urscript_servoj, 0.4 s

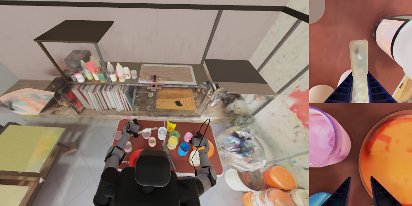R joints -28 -44 8 -68 -39 67 -72, 446 -448 74, 36 -11 -93, -29 -96 0, 36. L joints -52 22 -20 -60 28 84 -42, 513 192 114, 20 6 -98, 92 33 21, 25. Camera -43 -34 1349, 63 3 -77, 5 -100 1
servoj([-0.4878, -0.7606, 0.1438, -1.1940, -0.6826, 1.1625, -1.2559]) # right
rq_move(166) # right
servoj([-0.9141, 0.3882, -0.3466, -1.0504, 0.4954, 1.4594, -0.7271]) # left
rq_move(194) # left

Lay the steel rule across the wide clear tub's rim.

rq_move(167) # right
servoj([-0.9213, 0.3815, -0.3535, -1.0303, 0.4928, 1.4523, -0.7228]) # left
rq_move(255) # left
